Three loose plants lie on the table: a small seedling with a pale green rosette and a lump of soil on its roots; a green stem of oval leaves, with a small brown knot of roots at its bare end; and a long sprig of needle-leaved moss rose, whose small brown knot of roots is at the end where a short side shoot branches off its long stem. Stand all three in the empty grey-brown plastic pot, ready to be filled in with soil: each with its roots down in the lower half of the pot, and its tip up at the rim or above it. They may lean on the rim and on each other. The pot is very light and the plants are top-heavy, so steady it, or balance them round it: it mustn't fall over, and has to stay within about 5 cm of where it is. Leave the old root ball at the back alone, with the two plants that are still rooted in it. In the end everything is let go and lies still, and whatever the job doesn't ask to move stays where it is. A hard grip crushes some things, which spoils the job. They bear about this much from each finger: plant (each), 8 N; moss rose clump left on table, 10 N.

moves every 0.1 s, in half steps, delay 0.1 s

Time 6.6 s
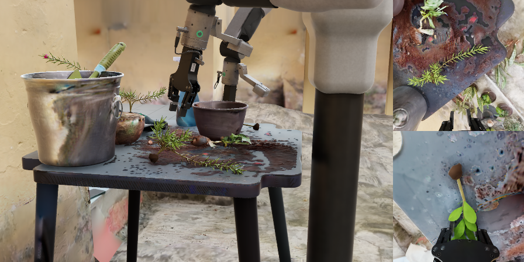C512 R523579662490599507441500419040e567455697 L488544517476597508555521419027e566479458

hold
hold
R497500500500498500495
R497500500500498500495
R499500502500500500495
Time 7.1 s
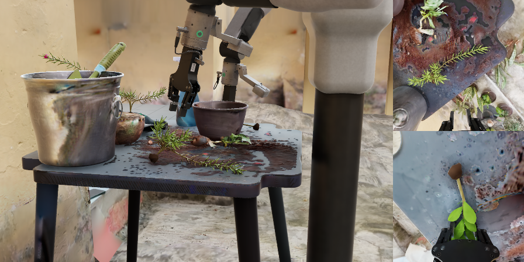C512 R523580662490599507441500419036e566455697 L488544517476597508555521419027e566479458

R500500500500500500495
R500500500500500500495
R500500500500500500495
R500500500500500500495
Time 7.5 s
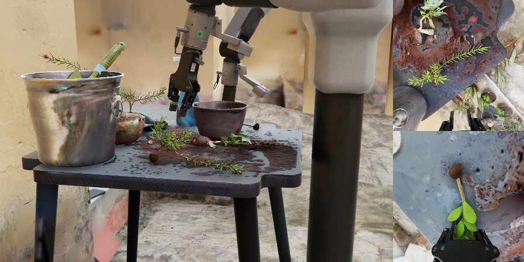C512 R523580662490599507441500419030e566455697 L488544517476597508555521419027e566479458

R500500500500500500495
R500500500500500500495
R500500500500500500495
R500500500500500500495
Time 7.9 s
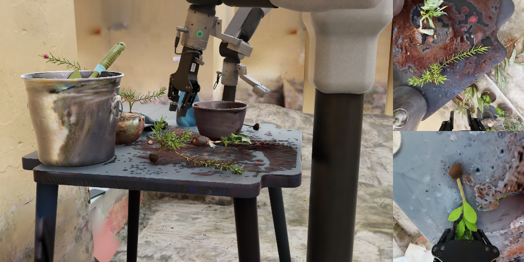C512 R523580662490599507441500419024e566455697 L488544517476597508555521419027e566479458

hold
hold
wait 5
R500478500499494504500
R502456501499490509500
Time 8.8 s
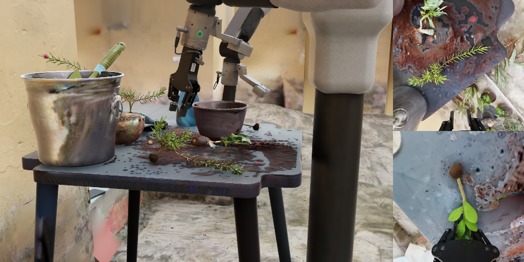C512 R522578661488599507443499418022e570454698 L488544517476597508555521419027e566479458

R498426499496484517500
R492408497494480523500
R481412489492478529500
R473424483492478529500
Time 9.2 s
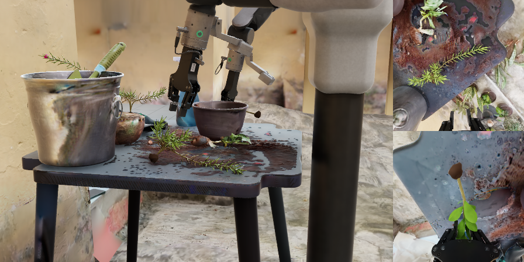C512 R522565661477597502455491411022e584453703 L488544517476597508555521419027e566479458

R471436479492478529500
R465442480492478529500
R466448478490480527500
R463448479492478529500
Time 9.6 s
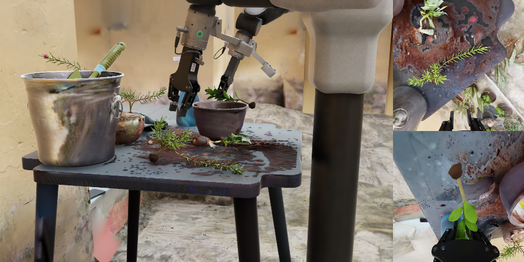C512 R516553658459591492474480405022e603460705 L488544517476597508555521419027e566479458

R465448477493478527500
R466450478493478527500
R467450474492478529500
R470452474492478529500
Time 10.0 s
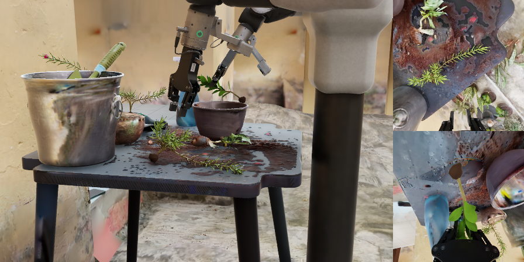C512 R508542652443579478499472404022e613468703 L488544517476597508555521419027e566479458

R473452469493478527500
R474454467493480527500
R477454459492480529500
R482458453489480529500
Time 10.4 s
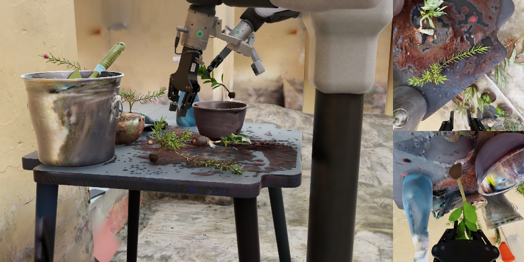C512 R503533646434567466518469406022e617470702 L488544517476597508555521419027e566479458

R488462445489482529500
R492468438489484526500
R499482457492490514500
R503486455494490513500
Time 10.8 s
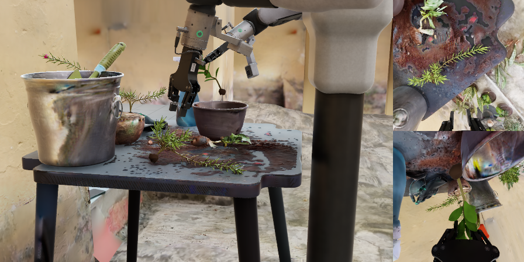C512 R500525634427549452536468412022e616470702 L488544517476597508555521419027e566479458

R500480448492490519500
R503482443492488519500
R504492466496492509500
R503494472497494508500
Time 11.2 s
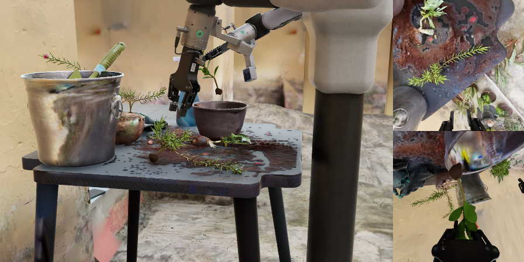C512 R500522626425538446545468416022e612467703 L488544517476597508555521419027e566479458

R501490471496496509500
R504492471497494508500
R503494475497494505500
R501494481497496505500
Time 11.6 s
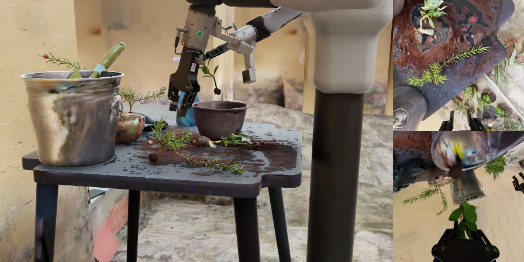C512 R500520621425533443548468418022e607464704 L488544517476597508555521419027e566479458

R500498486499496504500
R501500488499498504500
R503500490
R503500490499498502500
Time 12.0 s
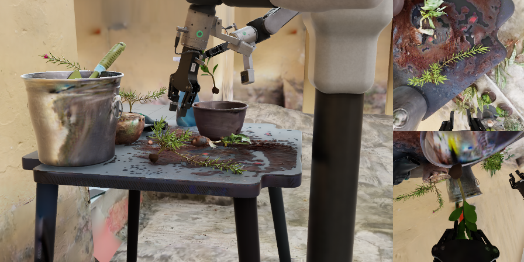C512 R500519618425529441551469420022e602460705 L488544517476597508555521419027e566479458

R502496487498496503500
R501500491
R502504497
hold
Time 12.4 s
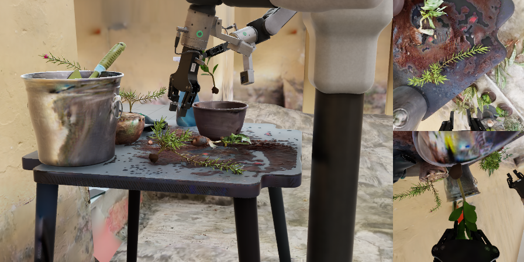C512 R500518617425527439553470421022e597457705 L488544517476597508555521419027e566479458

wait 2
R500522500
R500544500498502499500
R506572499
R507582497
